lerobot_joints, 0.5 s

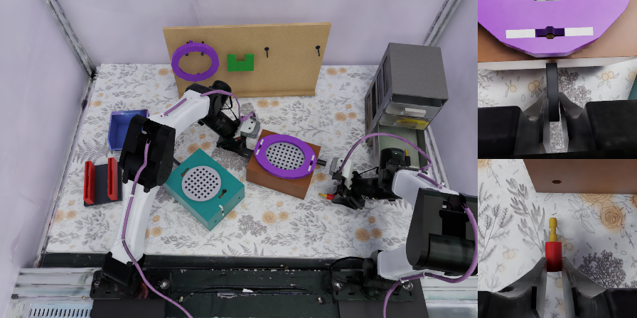R joints -10 83 34 -31 -49 -77, 238 -240 37, 24 72 -65, 95 -32 0, 16. L joints -25 135 109 -58 48 83, 385 19 48, -25 -70 -66, -94 34 0, 10. Camera -173 12 972, 50 2 -87, 1 -100 -2
{"right_j1.pos": -10.4, "right_j2.pos": 83.2, "right_j3.pos": 33.7, "right_j4.pos": -30.8, "right_j5.pos": -48.7, "right_j6.pos": -77.2, "right_grip.pos": 18, "left_j1.pos": -24.5, "left_j2.pos": 135.2, "left_j3.pos": 108.6, "left_j4.pos": -58.2, "left_j5.pos": 48.4, "left_j6.pos": 82.9, "left_grip.pos": 11}

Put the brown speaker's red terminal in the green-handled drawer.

{"right_j1.pos": -10.4, "right_j2.pos": 83.2, "right_j3.pos": 33.6, "right_j4.pos": -30.8, "right_j5.pos": -48.7, "right_j6.pos": -77.2, "right_grip.pos": 14, "left_j1.pos": -24.5, "left_j2.pos": 135.5, "left_j3.pos": 108.6, "left_j4.pos": -58.2, "left_j5.pos": 48.4, "left_j6.pos": 83.1, "left_grip.pos": 0}
